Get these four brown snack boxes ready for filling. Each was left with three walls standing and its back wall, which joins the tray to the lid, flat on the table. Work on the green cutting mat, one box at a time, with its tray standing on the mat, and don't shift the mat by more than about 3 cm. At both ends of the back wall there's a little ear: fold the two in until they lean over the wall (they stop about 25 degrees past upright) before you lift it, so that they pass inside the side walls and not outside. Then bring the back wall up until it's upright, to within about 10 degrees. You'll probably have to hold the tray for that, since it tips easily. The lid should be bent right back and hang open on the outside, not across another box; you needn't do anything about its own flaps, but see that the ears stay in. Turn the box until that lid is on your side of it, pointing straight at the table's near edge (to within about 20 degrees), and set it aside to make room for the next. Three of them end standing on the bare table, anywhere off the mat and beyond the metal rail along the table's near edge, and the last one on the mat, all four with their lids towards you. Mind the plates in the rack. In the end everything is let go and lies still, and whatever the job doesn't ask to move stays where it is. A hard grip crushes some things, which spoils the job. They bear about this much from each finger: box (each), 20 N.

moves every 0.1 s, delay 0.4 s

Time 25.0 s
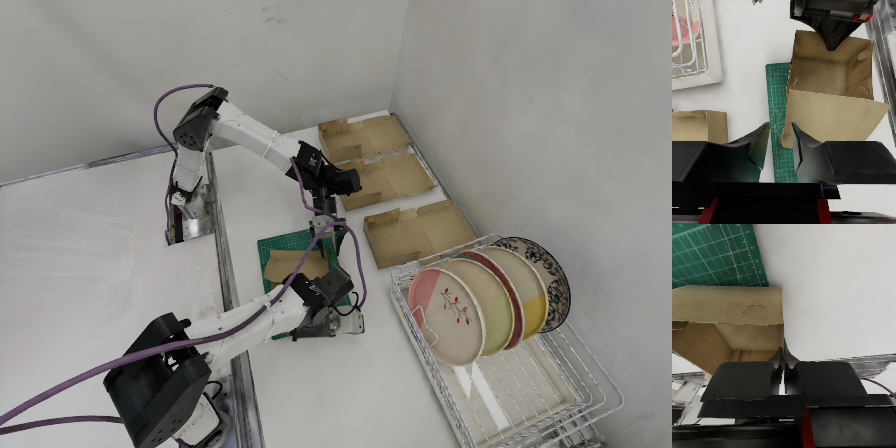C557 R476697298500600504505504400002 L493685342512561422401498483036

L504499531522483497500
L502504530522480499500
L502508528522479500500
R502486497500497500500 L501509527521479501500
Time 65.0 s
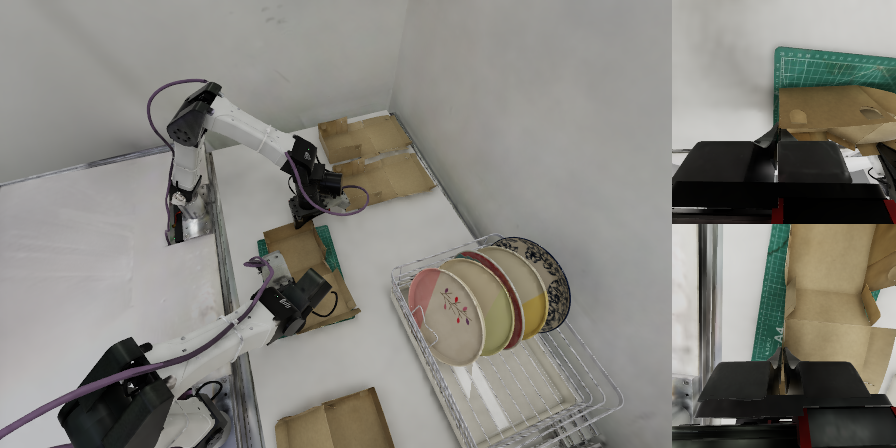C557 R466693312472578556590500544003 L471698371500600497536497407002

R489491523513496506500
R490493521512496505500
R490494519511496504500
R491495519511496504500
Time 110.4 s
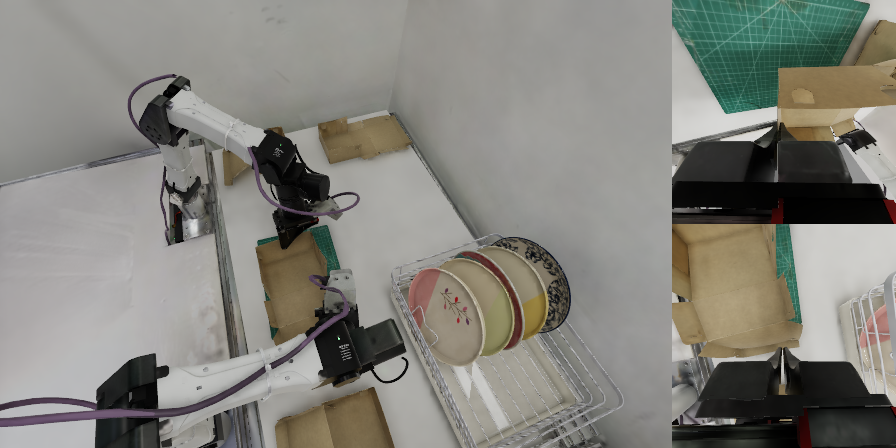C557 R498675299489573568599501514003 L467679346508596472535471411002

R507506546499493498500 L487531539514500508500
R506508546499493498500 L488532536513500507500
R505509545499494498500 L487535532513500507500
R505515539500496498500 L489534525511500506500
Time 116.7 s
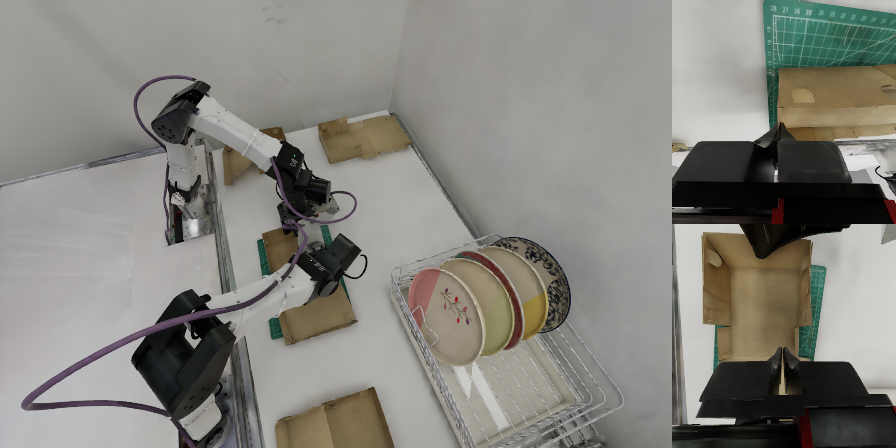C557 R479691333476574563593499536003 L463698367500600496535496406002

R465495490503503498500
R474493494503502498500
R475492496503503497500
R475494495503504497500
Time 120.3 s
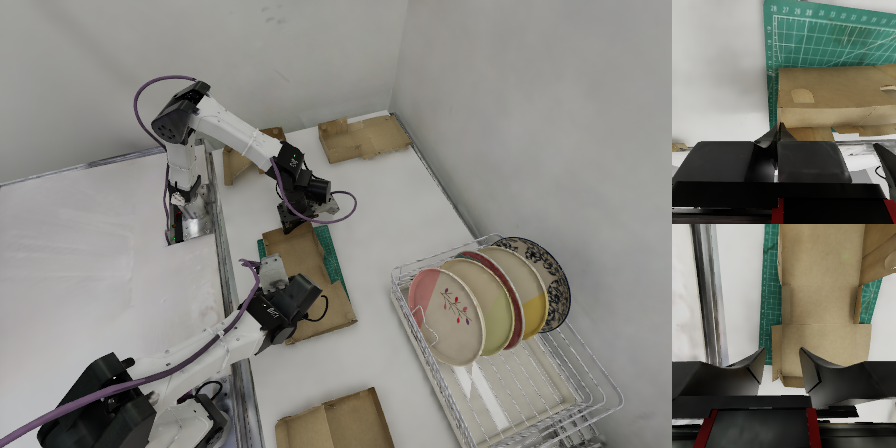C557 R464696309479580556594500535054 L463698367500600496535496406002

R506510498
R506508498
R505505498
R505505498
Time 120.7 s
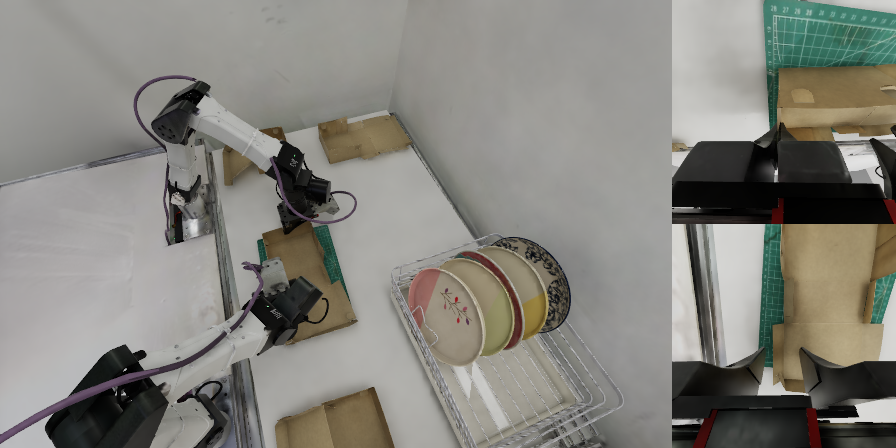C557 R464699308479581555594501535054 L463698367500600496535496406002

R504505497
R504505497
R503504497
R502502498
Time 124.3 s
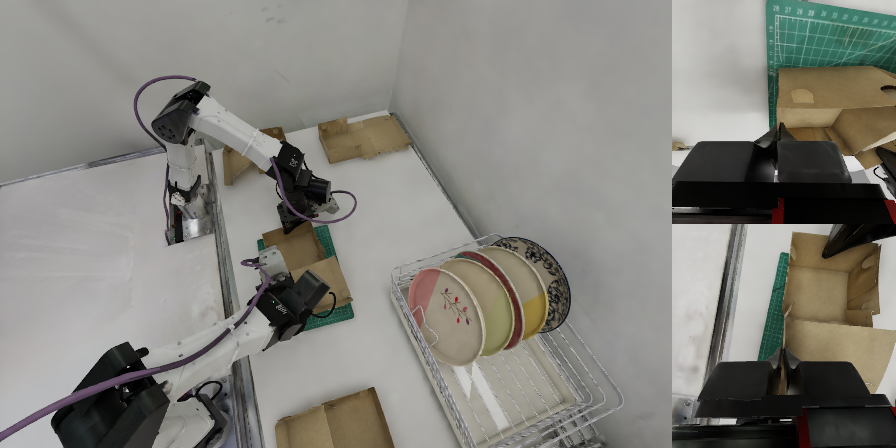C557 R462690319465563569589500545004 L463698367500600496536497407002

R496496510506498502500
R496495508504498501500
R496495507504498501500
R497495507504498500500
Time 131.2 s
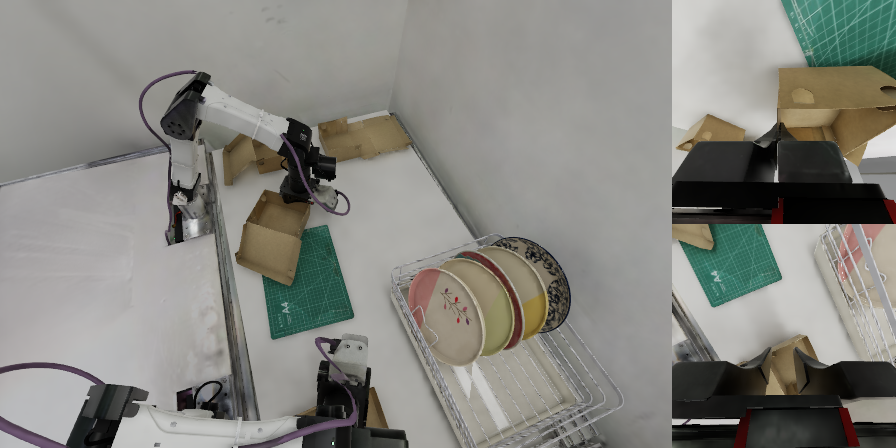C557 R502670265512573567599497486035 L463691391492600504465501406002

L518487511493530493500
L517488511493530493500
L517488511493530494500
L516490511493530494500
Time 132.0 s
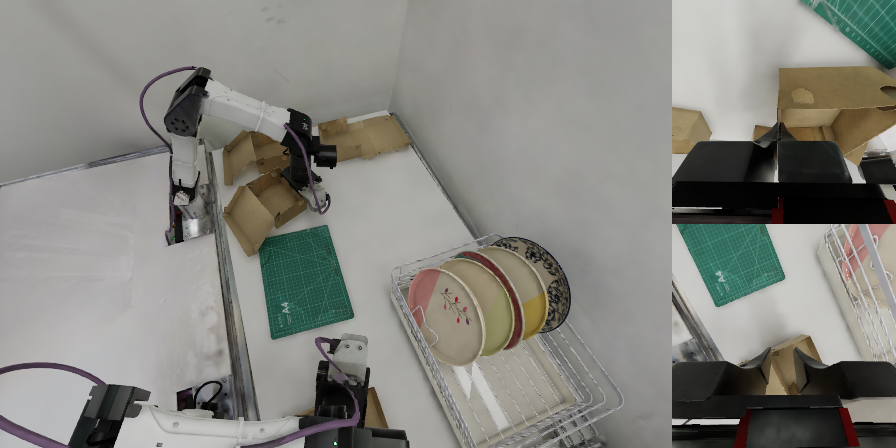C557 R501670265510574567599499486035 L466691405492600505420497440002

L515506498493514492500
L516505495493509492500
L517503493493504491500
L515503491493502492500
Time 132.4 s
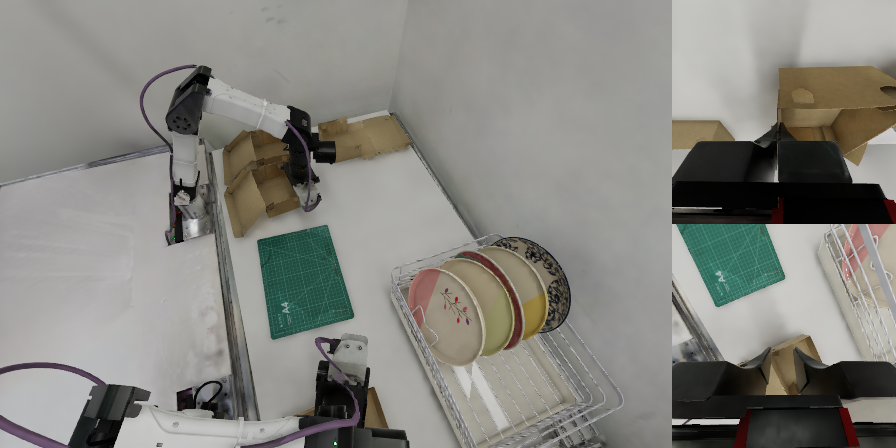C557 R501670265510574567599499486035 L466694410490599506408493460002

L513504491493500492500
L514502491493500492500
L514503491493499492500
L512503490493499493500
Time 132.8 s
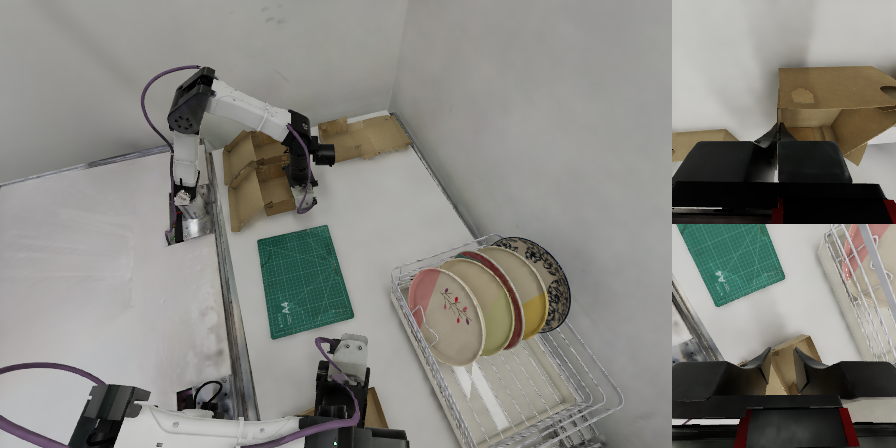C557 R501670265510574567599499486035 L466697411491599506405493468002

L512502490493499493500
L512501489493499493500
L512500489493498493500
L512500488493498493500
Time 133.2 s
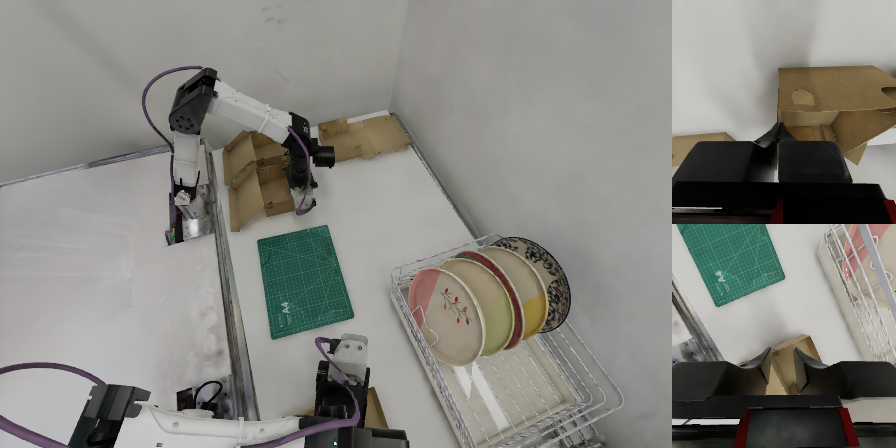C557 R501670265510574567599499486035 L466699412491599506405493469002

L512500488493498493500
L512499488493498493500
L512499488493498493500
L512500489493498494500
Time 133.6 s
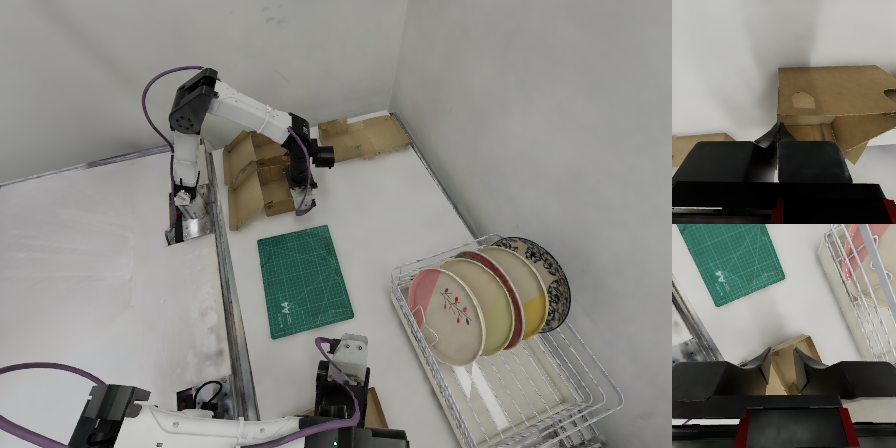C557 R501670265510574567599499486035 L466699412492599506405494469002

L512500489493498494500
L512499489493498493500
L512499489493499494500
L511500489493499494500
L511500489493499494500
L511500489493499494500
L511500489493499494500
L511500489493499494500
L511499489494499494527
L511499489494499494527
L509498491495499495522
L499495497
L493495500
L492494502502500503500
L493494503502500503500
L494479503502497502516
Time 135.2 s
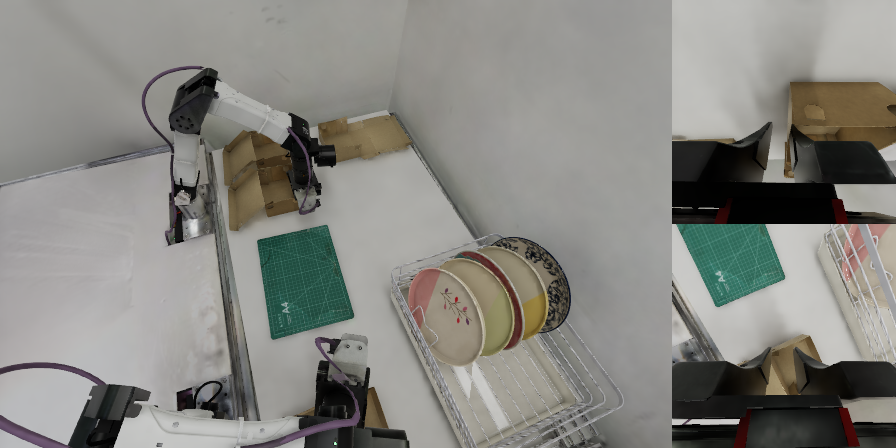C557 R501670265510574567599499486035 L471701409500600498405499469028

L496465503502493500516
L499445503503489498512
L502431504504486496500
L500446504503468497500
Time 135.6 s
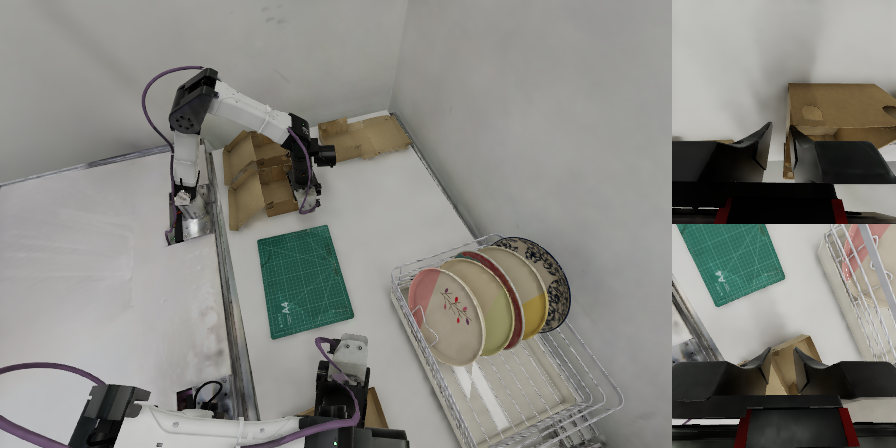C557 R501670265510574567599499486035 L470701408497600498405497468032

L495468503502450500500
L491490502500435503500
L492499503499426504500
L497503505499422504500
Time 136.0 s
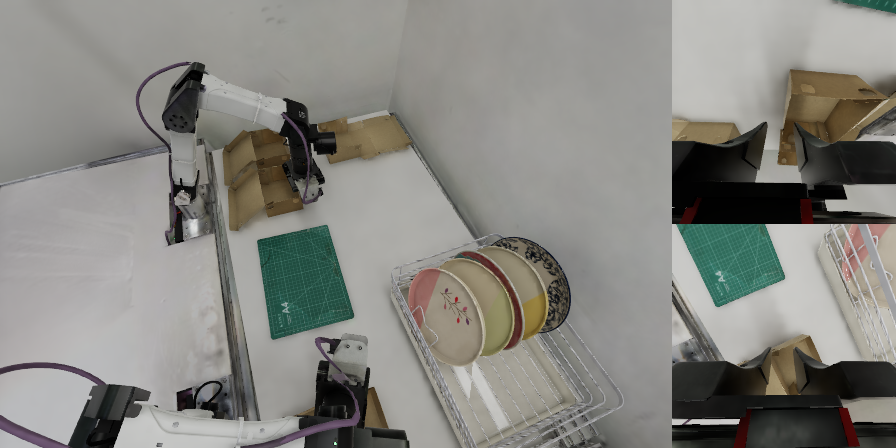C557 R501670265510574567599499486035 L471687408501600499409501459044

L500505505500420504500
L501505504500420503500
L502504503500420502500
L503503503500419502500
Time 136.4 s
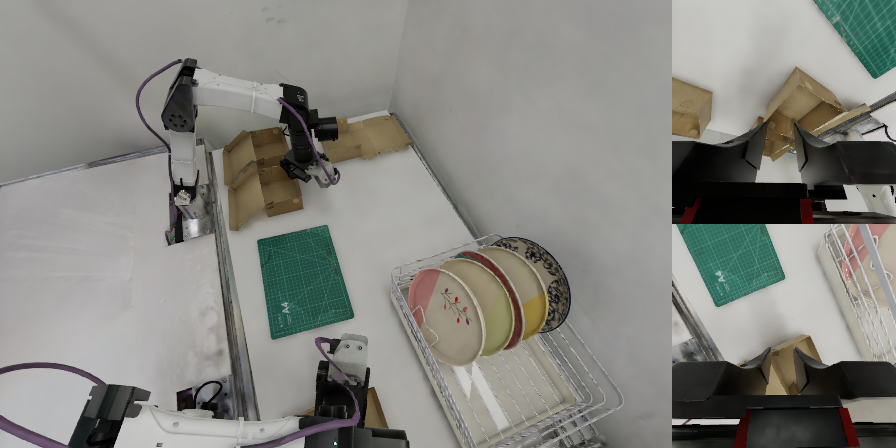C557 R501670265510574567599499486035 L469680407501600499452500412044

L504503504500419502500
L505503503500419502500
L505503503500419501500
L506502516499433500500
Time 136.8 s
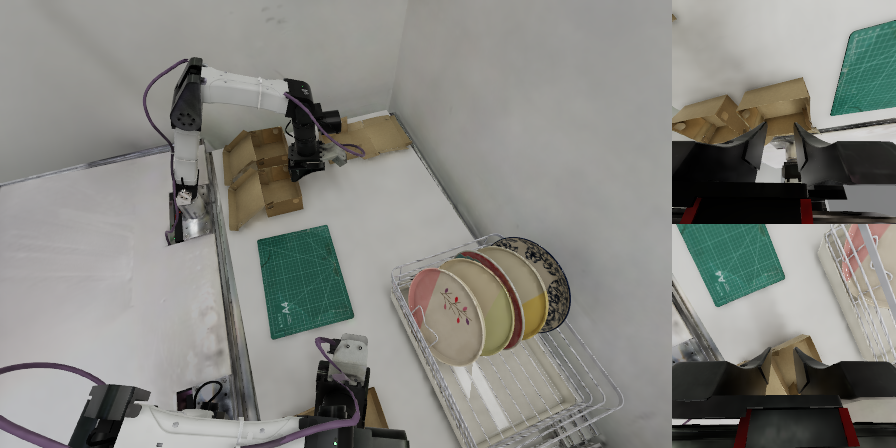C557 R501670265510574567599499486035 L468681407499600499523499403044

L510498530500447496500
L517494544500460492500
L519493550501467491500
L519492538501478491500
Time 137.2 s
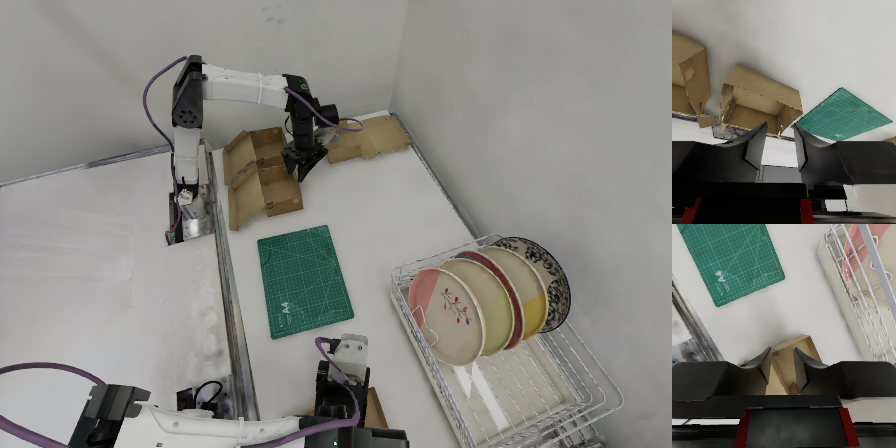C557 R501670265510574567599499486035 L468682406495600497582502443044

L521494539502481491500
L521498541501483492500
L519500540501484493500
L520503547501483494500
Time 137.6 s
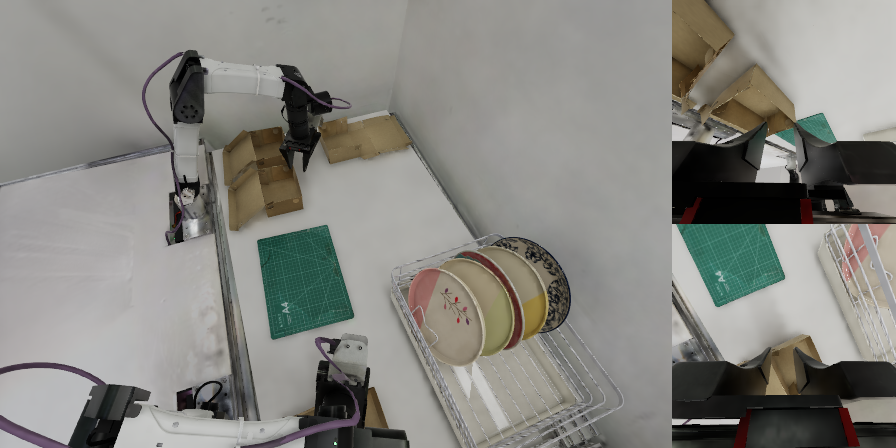C557 R501670265510574567599499486035 L471680418501600496597498477044

L519504547501483494500
L520504545501484494500
L519505548501483494500
L518505548502483494500
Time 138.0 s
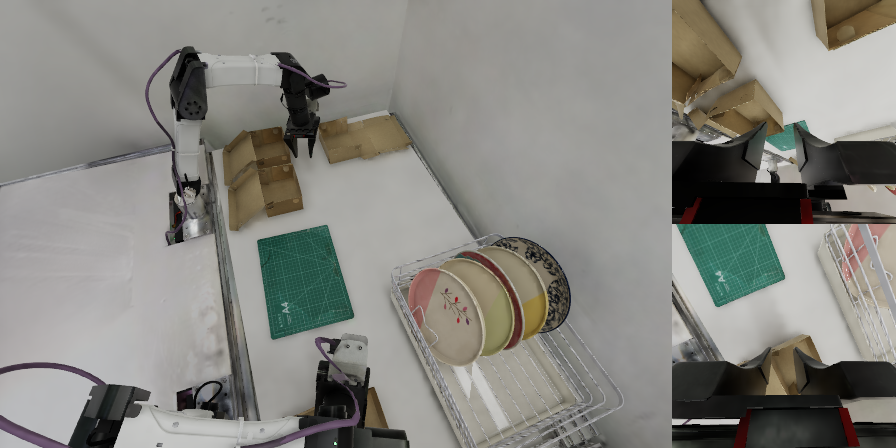C557 R501670265510574567599499486035 L474679428508600497599492493044

L518506546502484494500
L514506535502488495500
L513509530502490496500
L513510527502491496500
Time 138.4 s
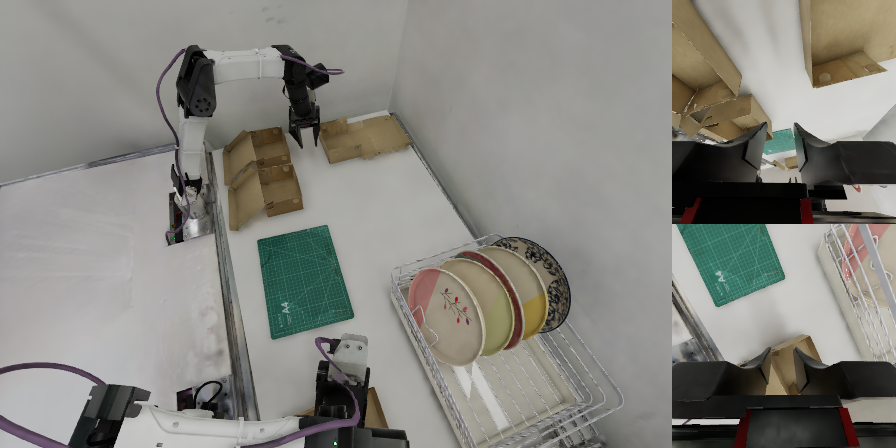C557 R501670265510574567599499486035 L478679440513599498599487510044

L514511528503491496500
L512512528503492496500
L511510526503493496500
L511508525503494496500
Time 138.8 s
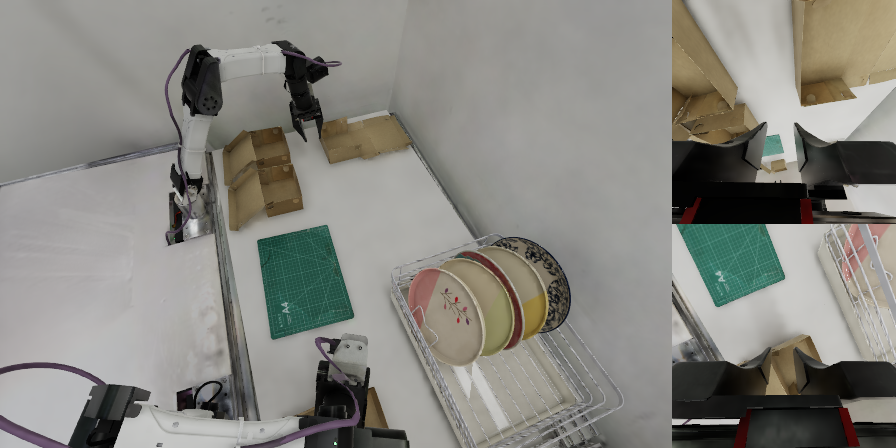C557 R501670265510574567599499486035 L480680447515599500597485520044

L511508524503495497500
L510508523503495497500
L509509522503495497500
L508509520503495497500
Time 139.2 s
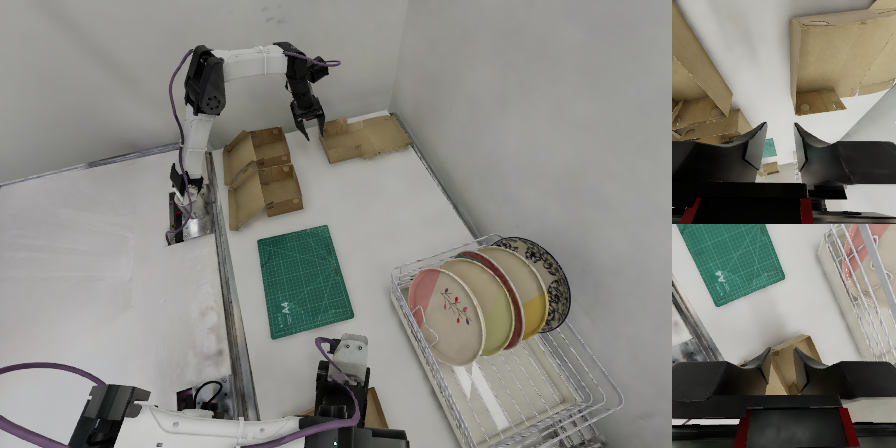C557 R501670265510574567599499486035 L482682451517599501595483527044

L507507518503497498500
L507507515502498498500
L506507514
L506507513502498499500
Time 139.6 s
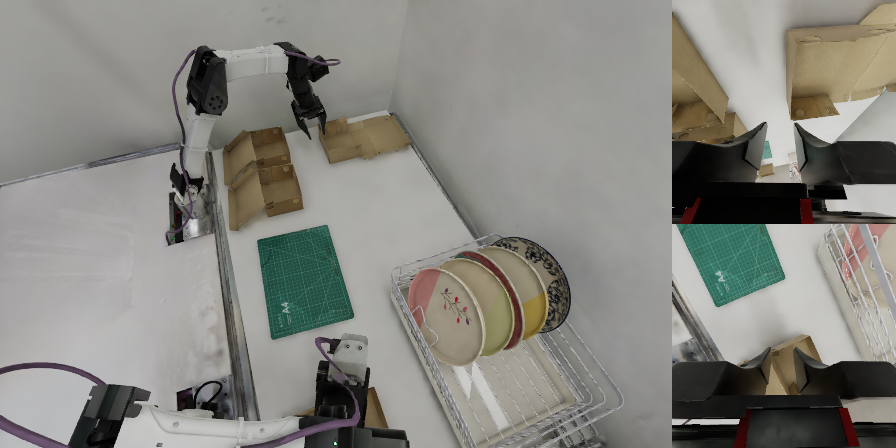C557 R501670265510574567599499486035 L483683454518598503594482530044

L505505513503498499500
L505505512503499499500
L503503509
L502501506
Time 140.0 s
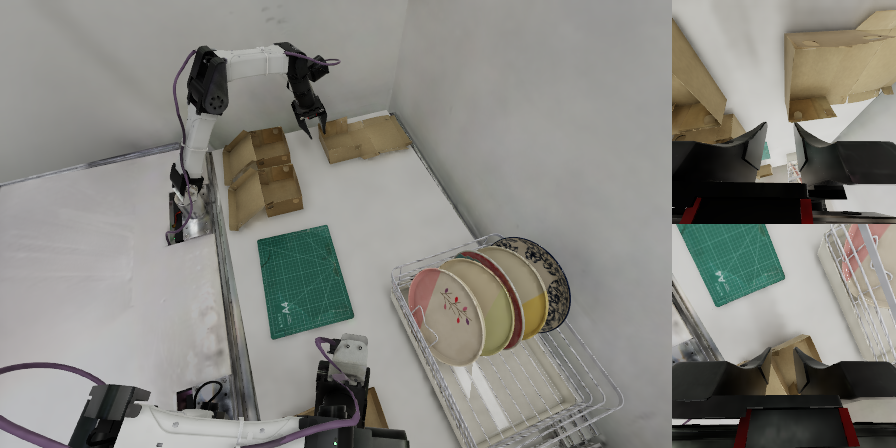C557 R501670265510574567599499486035 L483683455519598503593482531044

L500500503
hold
hold
hold
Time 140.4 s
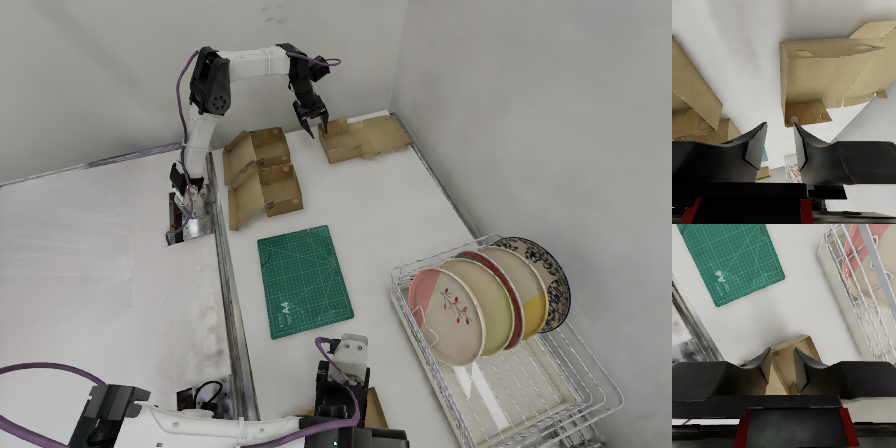C557 R501670265510574567599499486035 L485685457520598504593480532044

hold
hold
hold
hold
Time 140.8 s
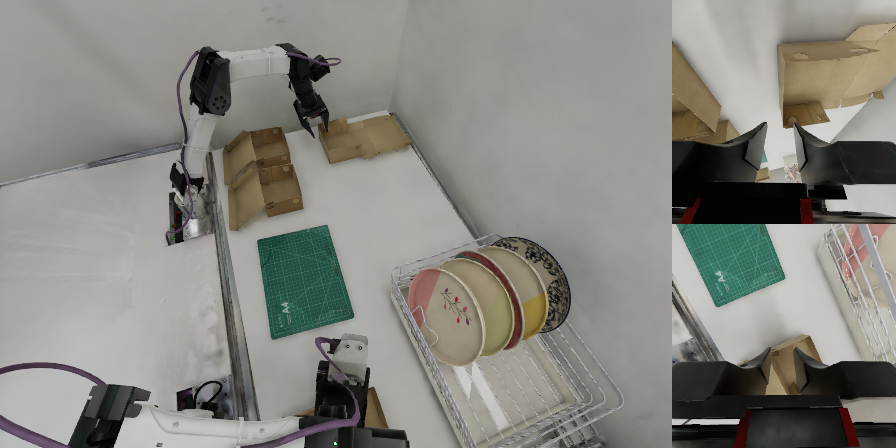C557 R501670265510574567599499486035 L485685458520598505592479532044

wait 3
L501512500
L504523501
L504524501
L505527502499500500495
L506528502499500500495
L506528502499500500491
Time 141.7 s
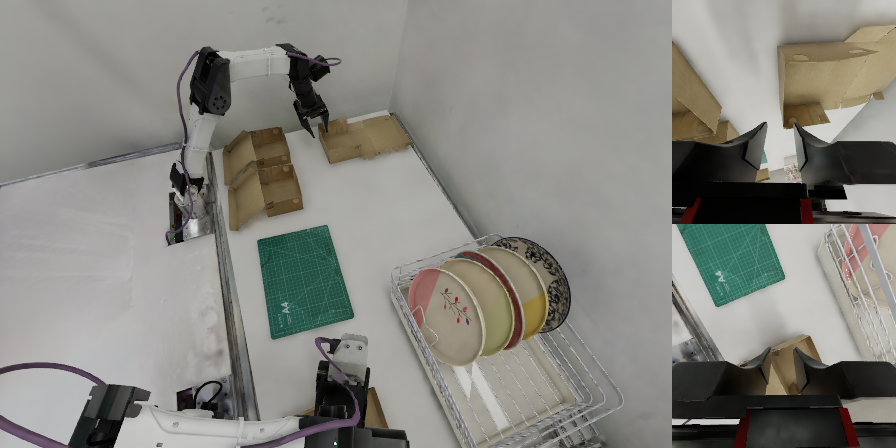C557 R501670265510574567599499486035 L485685458520598505593479532044

L505526502499500500494
L505520501
L504517500499500500490
L504516500499500500495
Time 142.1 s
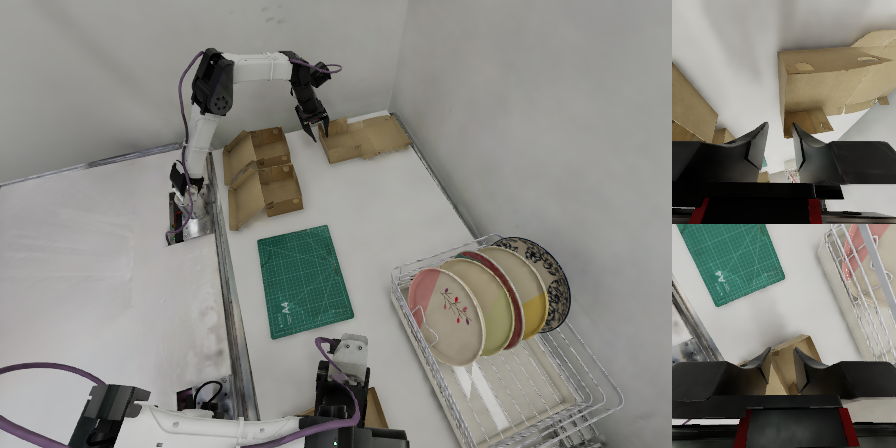C557 R501670265510574567599499486035 L486692459520598505593479532038

L503518499499500501490
L502520498499500501493
L502520498498500501495
L502517498
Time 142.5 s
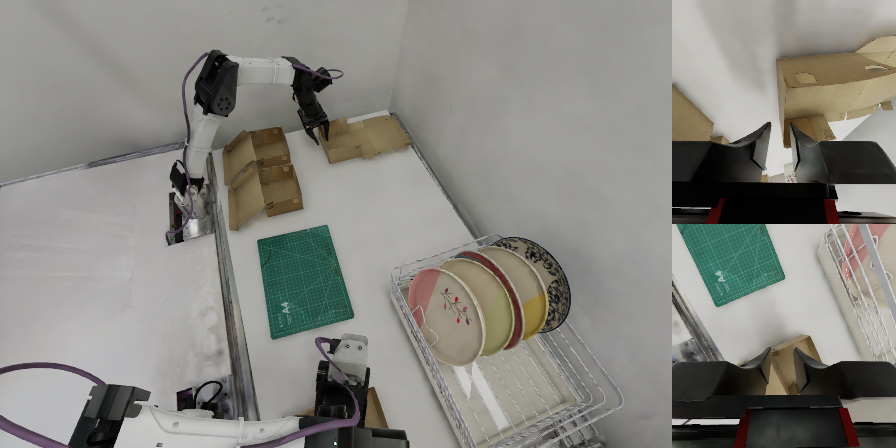C557 R501670265510574567599499486035 L487695460521598506592478532027

L502513498499500501490
L502510498499500501495
L501508497499500501491
L501508497499500501494
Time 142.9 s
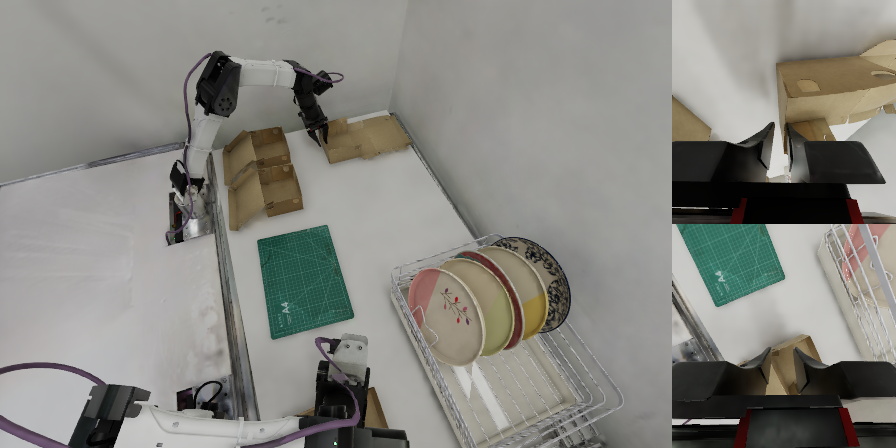C557 R501670265510574567599499486035 L487698460520598506592479532021

L501508497499500501493
L500508497499500501495
L500507496498500501495
L500507497499500501495
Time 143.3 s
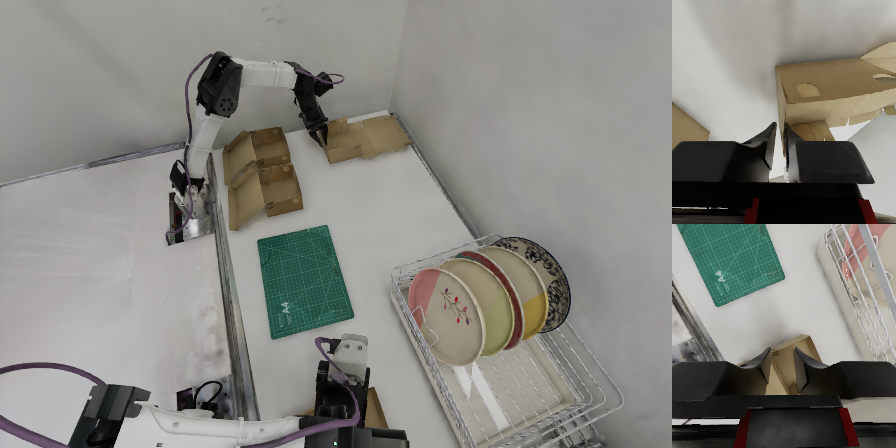C557 R501670265510574567599499486035 L487699460521598506592478532012

L501505497
L502505498
L502505498
L501505498499500500505
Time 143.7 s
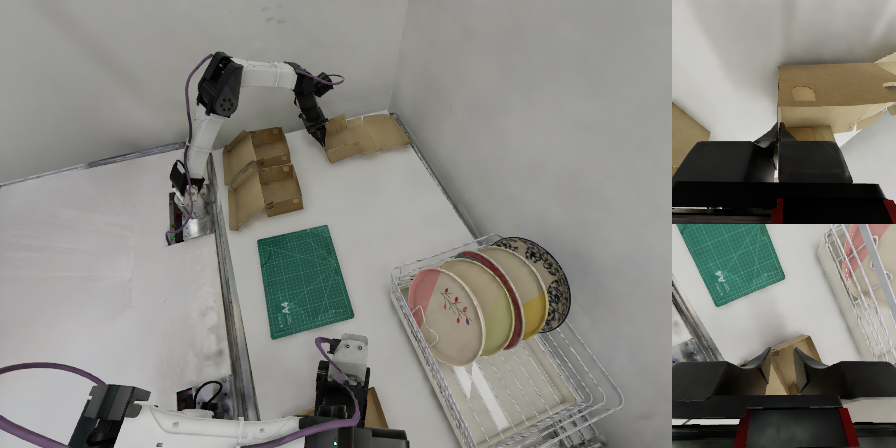C557 R501670265510574567599499486035 L487699460520598506593479532002

L501505499
L501505499
L501505499
L501505499
L501505499
L501505499
L501505499
L500505499
L500505499
L501505499
L501505499
L501505499
L501505499
L501505499
L497491489499502499500
L493477480500504498500
L488459468500507497500
L483441457500509497500
L487442463500509497500
L489428465502510493500
L488421466503510491500
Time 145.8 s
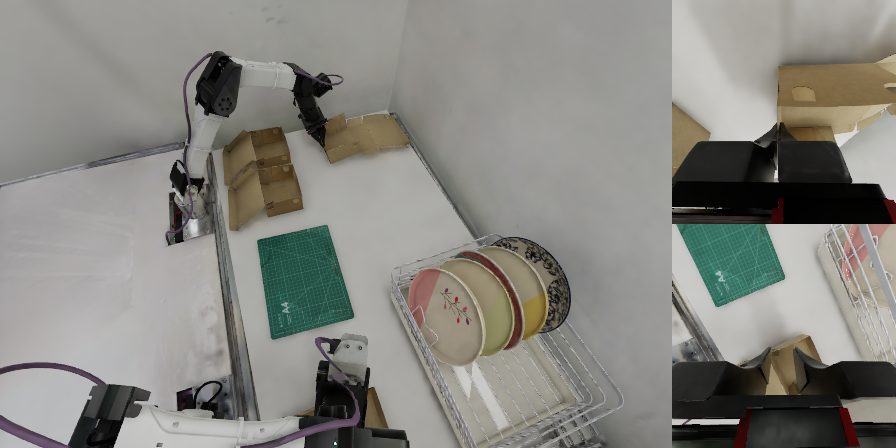C557 R501670265510574567599499486035 L486699459521598506592478531002

L486436472502508494500
L486435469501508494500
L486437467501509494500
L488449473500507495500
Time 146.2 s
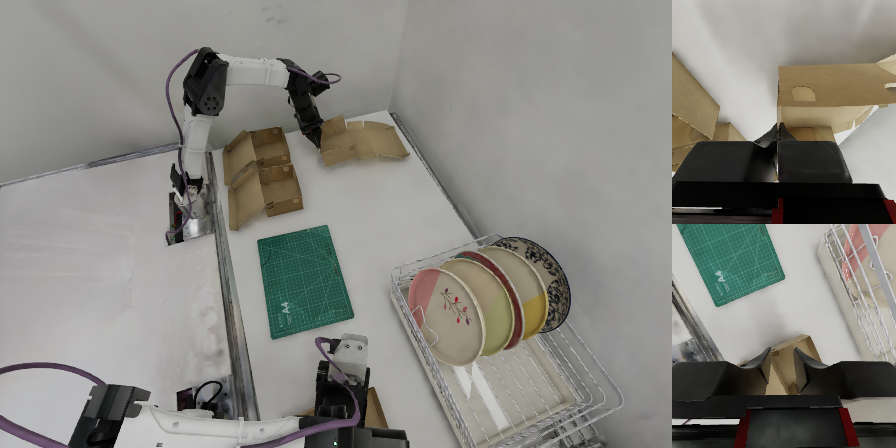C557 R501670265510574567599499486035 L484690448521598504594479525002

L490456480501506495500
L493464489501504495500
L494471493501503496500
L495472494501503495500
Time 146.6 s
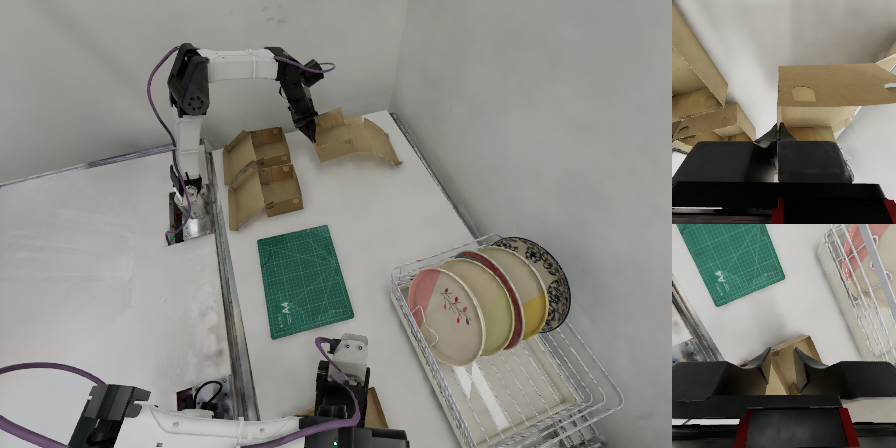C557 R501670265510574567599499486035 L480677441524597503595476520002

L496472495502503495500
L498472496502503495500
L499476498502502495500
L501484500502501496500
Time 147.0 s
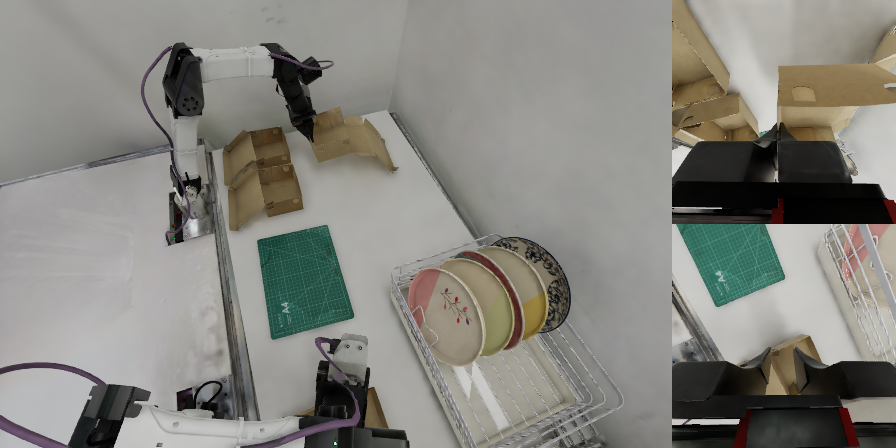C557 R501670265510574567599499486035 L479675438524597502595477518002

L501495501
L501502502
L501504502
L501504502
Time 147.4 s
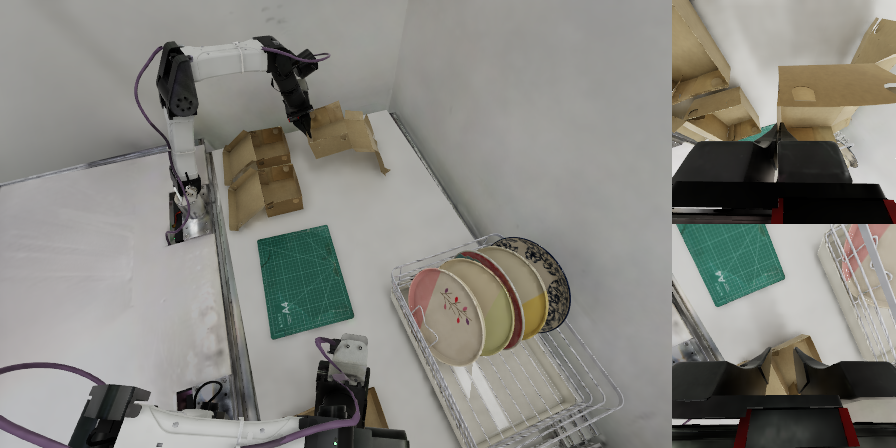C557 R501670265510574567599499486035 L479668437528596503595472515002

L501504502
L501504502
L501504502
L501504502
L501504502
L501504502
L495502488500505501500
L489501473500510501500
L487501470500511501500
L484494460500514500500
L486486455501516498500
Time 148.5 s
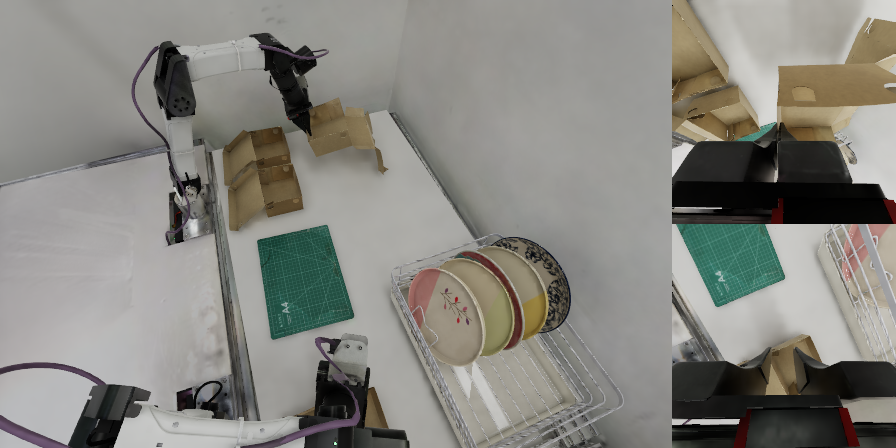C557 R501670265510574567599499486035 L479667437529596503594471515002

L482486451501518498500
L485490461500515499500
L483492461500515499500
L481494459499515500500
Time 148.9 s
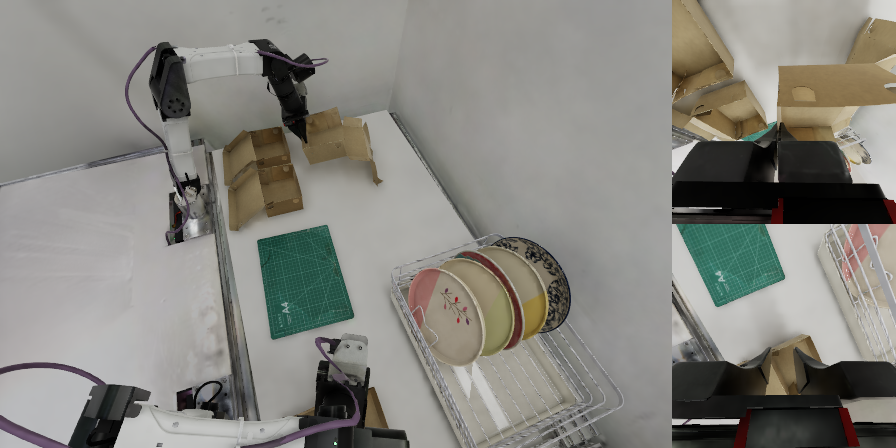C557 R501670265510574567599499486035 L475669429527596500596473506002

L477496452499517501500
L482493460499514500500
L481492459499515500500
L479494458499516501500
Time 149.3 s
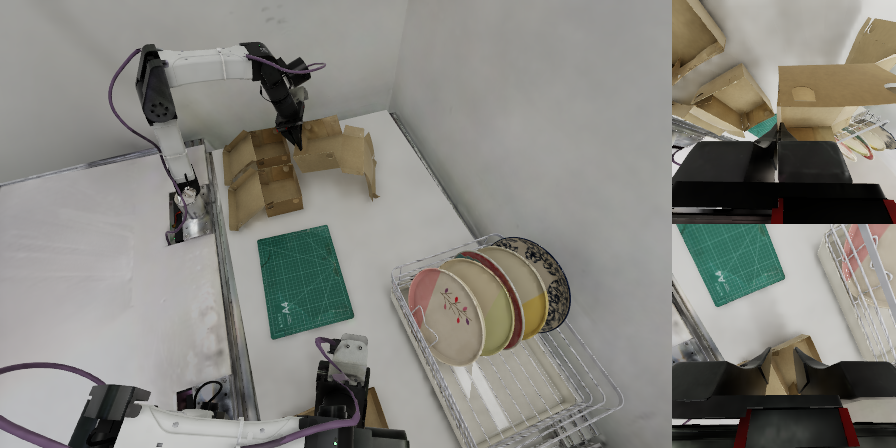C557 R501670265510574567599499486035 L472666419528596497596471494002

L474496453499517503500
L478496461499514502500
L478495461499514502500
L477496460499515502500
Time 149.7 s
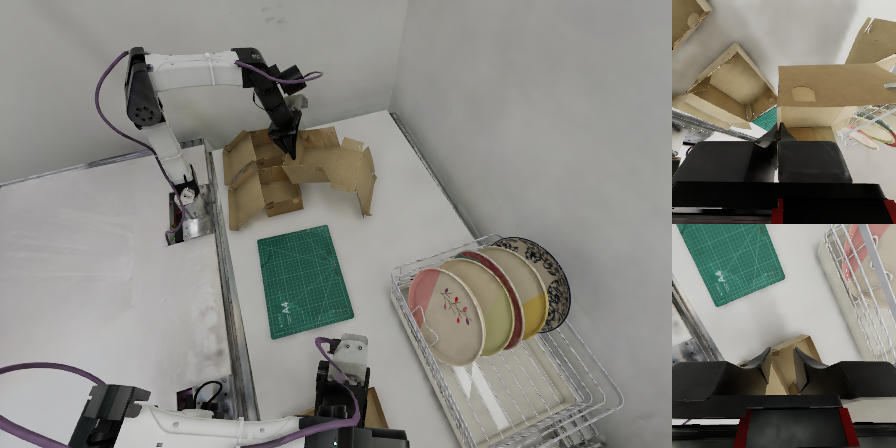C557 R501670265510574567599499486035 L468665408529596493593470479002

L475497453499517503500
L478497461499514503500
L480497462499513502500
L482499461499514502500
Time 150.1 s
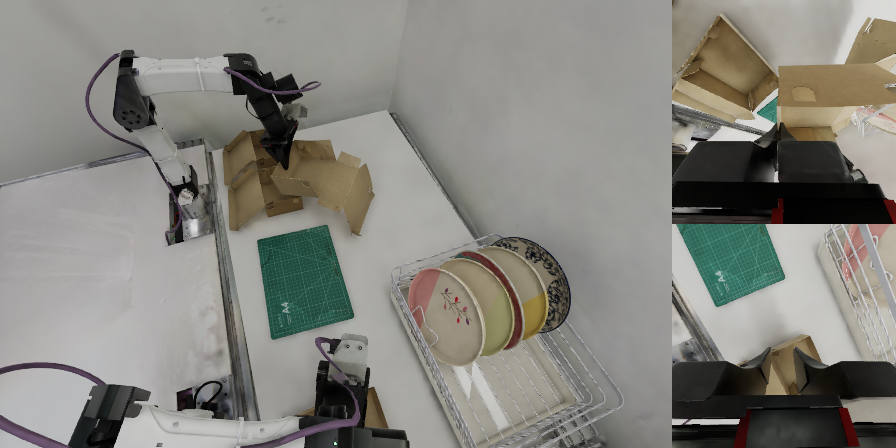C557 R501670265510574567599499486035 L464663397528596490589470466002

L482500455500516502500
L485499449499518502500
L488499451499517502500
L492499453499515502500
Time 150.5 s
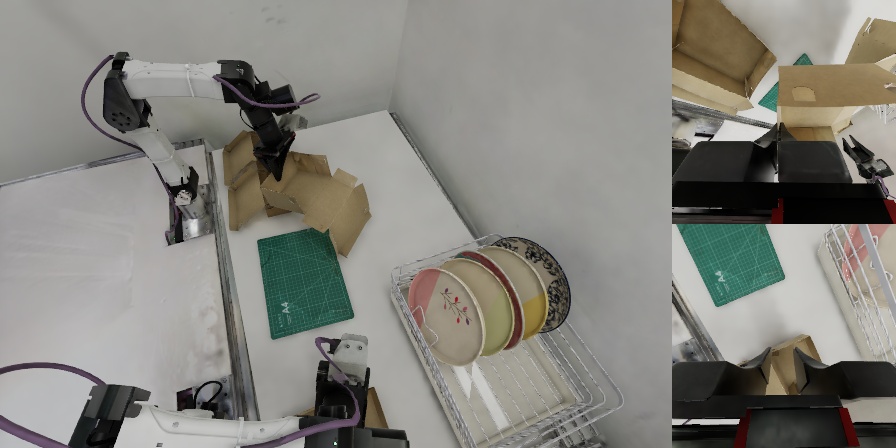C557 R501670265510574567599499486035 L460662385526596485583470454002

L499500453499515502500
L506500453499514501500
L511500452499514500500
L508499466499509500500
